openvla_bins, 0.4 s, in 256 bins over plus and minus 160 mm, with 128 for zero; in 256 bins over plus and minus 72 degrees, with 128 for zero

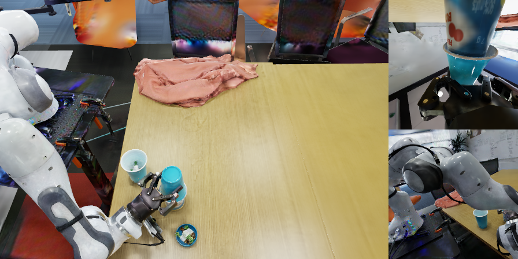R -66 158 866, 74 -65 15, -64 -62 46, 73. Camera 936, 0 -63 -78

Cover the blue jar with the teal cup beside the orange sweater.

128 128 128 128 128 128 214
